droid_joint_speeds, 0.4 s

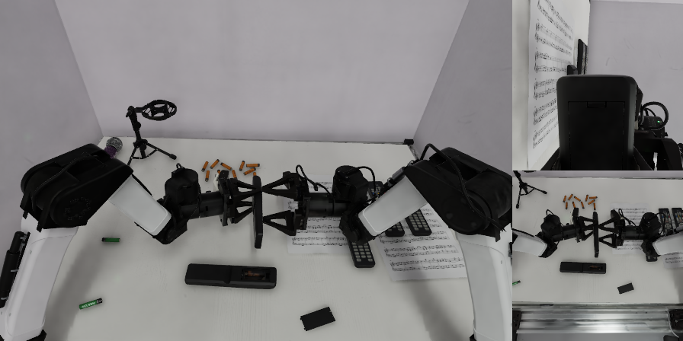R joints 33 123 55 67 -58 91, 322 -21 139, -1 100 -2, 4 2 100, 93. L joints -36 128 59 63 35 -90, 379 6 104, 32 -94 -10, 8 -8 99, 48. Camera -176 7 670, 76 0 -65, 1 -100 2

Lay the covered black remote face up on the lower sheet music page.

[0.00, 0.01, 0.00, 0.03, 0.00, 0.01, 0.00, 0.00, -0.01, 0.00, -0.02, 0.01, 0.02, 0.61]
